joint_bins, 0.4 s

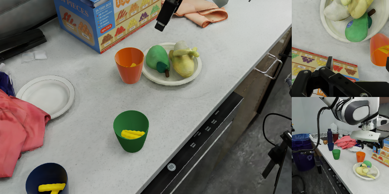R joints -36 4 20 -124 8 147 -28, 608 -153 158, 34 1 -94, -11 99 -3, 88. Camera 338 438 612, 31 -57 -76, -88 -48 0

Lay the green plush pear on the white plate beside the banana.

127 129 128 128 129 129 126 255
